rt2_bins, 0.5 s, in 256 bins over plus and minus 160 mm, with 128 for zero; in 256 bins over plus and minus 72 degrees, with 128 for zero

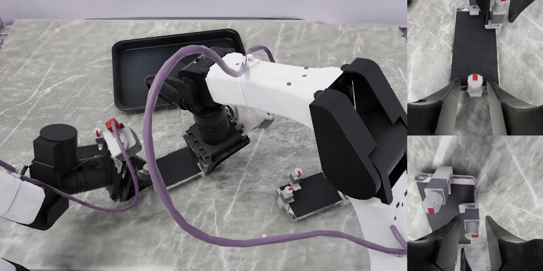R 275 -2 49, 8 -15 -98, -86 -52 1, 35. L 255 113 45, 43 -83 -35, -89 -46 0, 36. Camera -116 2 711, 57 0 -82, 0 -100 0

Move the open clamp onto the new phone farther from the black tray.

0 128 128 127 128 128 129 255 125 127 127 128 129 127 255
